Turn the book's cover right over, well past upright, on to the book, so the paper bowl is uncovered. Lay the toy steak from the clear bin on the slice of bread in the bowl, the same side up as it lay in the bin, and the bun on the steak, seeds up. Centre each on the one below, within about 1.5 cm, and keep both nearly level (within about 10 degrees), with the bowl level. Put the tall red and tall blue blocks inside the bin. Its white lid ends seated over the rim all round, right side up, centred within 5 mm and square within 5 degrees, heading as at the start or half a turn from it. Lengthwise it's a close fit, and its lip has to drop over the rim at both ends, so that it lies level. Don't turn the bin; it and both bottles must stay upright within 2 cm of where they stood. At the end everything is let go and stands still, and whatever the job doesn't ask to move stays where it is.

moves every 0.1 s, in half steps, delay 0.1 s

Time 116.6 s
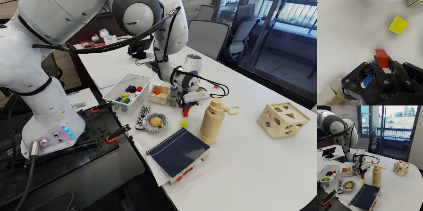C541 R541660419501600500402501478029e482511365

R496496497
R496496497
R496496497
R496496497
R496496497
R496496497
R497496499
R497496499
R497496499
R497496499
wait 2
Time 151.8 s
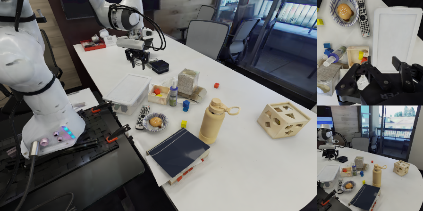C541 R471604449499600500406499533060e430462370

done
